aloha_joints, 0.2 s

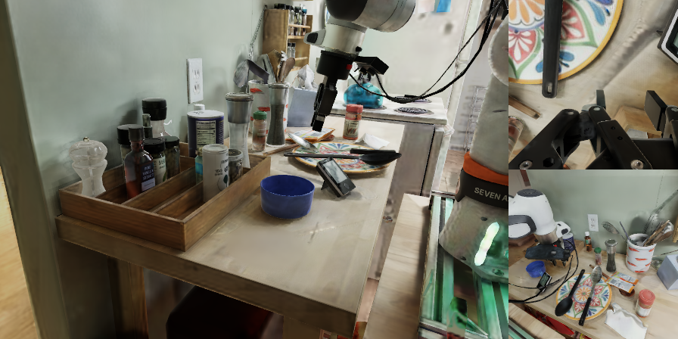R joints -10 -22 -15 -163 12 148 -59, 357 -134 127, 16 12 -98, -40 92 4, 44. Camera 109 654 312, 43 -83 -35, -88 -47 3
[-0.181, -0.376, -0.265, -2.843, 0.204, 2.591, -1.035, 0.50]

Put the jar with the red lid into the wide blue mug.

[-0.254, -0.213, -0.365, -2.644, 0.131, 2.482, -1.153, 0.59]
